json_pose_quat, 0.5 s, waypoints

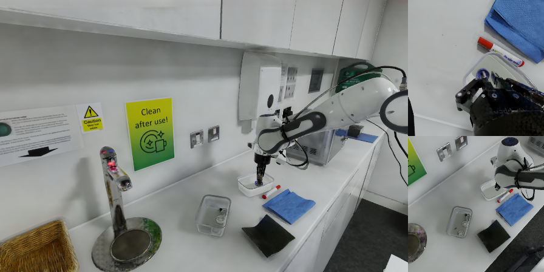R 650 -82 22, 0 0 -100, -50 87 0, 22. Camera 165 658 555, 74 -59 -33, -62 -78 1
{"arm": {"position": [0.650, -0.082, 0.022], "rotation": [0.001, 0.258, -0.966, 0.000], "gripper": 0.022}}

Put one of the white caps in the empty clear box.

{"arm": {"position": [0.647, -0.074, 0.073], "rotation": [0.004, 0.256, -0.967, -0.002]}}
